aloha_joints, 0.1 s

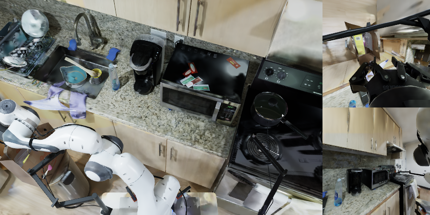R joints 54 43 19 -52 -15 118 97, 367 774 291, 17 38 -91, 42 81 42, 59. Camera -326 -6 1617, 53 0 -85, -1 -100 0
[0.944, 0.755, 0.339, -0.911, -0.264, 2.064, 1.698, 0.67]

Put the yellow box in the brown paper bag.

[0.943, 0.774, 0.354, -0.876, -0.244, 2.039, 1.694, 0.68]
